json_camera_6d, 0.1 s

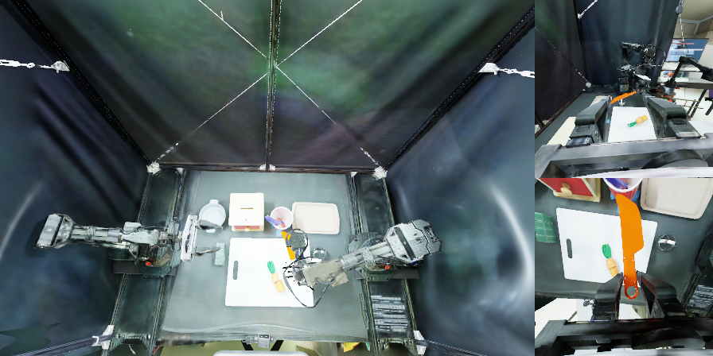R 102 332 894, -7 22 97, 99 -12 10, 22. L -164 201 815, 100 -3 -7, -1 85 -53, 62. Camera 1134, 2 -44 -90
{"right": {"position": [0.102, 0.332, 0.894], "rotation": [-0.136, -0.968, 0.211, 0.988, -0.117, 0.096], "gripper": 0.022}, "left": {"position": [-0.164, 0.201, 0.815], "rotation": [-0.073, -0.527, -0.846, -0.008, 0.849, -0.528], "gripper": 0.062}}

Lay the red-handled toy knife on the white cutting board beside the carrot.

{"right": {"position": [0.115, 0.354, 0.910], "rotation": [-0.202, -0.972, 0.116, 0.973, -0.186, 0.140], "gripper": 0.011}, "left": {"position": [-0.164, 0.201, 0.815], "rotation": [-0.073, -0.527, -0.847, -0.008, 0.849, -0.528], "gripper": 0.062}}
